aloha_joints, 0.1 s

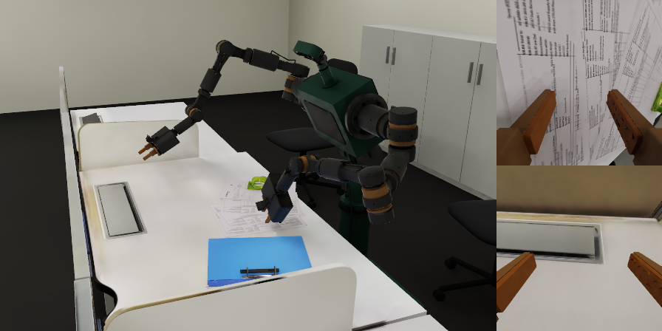R joints 46 79 92 78 -19 -31 5, 706 -352 131, 86 6 -50, 8 -100 1, 72. L joints -24 46 14 -125 -73 45 -85, 376 190 43, 12 -54 -83, -3 -84 54, 38. Camera 988 1673 812, -32 -88 -34, -94 35 0
[-0.417, 0.796, 0.238, -2.176, -1.279, 0.779, -1.476, 0.53, 0.801, 1.373, 1.603, 1.360, -0.339, -0.536, 0.079, 1.00]

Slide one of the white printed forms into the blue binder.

[-0.510, 1.011, 0.269, -2.145, -1.376, 0.904, -1.507, 0.51, 0.801, 1.373, 1.603, 1.360, -0.339, -0.536, 0.079, 0.99]
